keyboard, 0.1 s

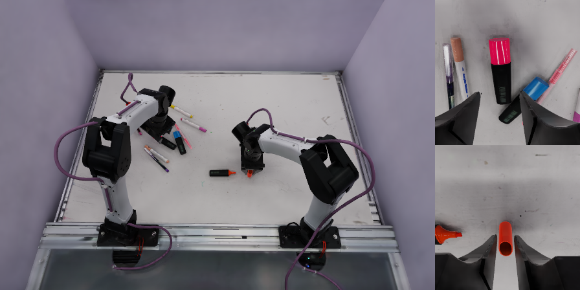R 121 927 392, 1 99 15, 100 -1 -1, 23. L -216 893 526, -29 94 17, 56 2 83, 48. Camera 954, 0 88 48, 100 0 0

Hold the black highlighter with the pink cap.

R> z10 L> d1 f3 x1
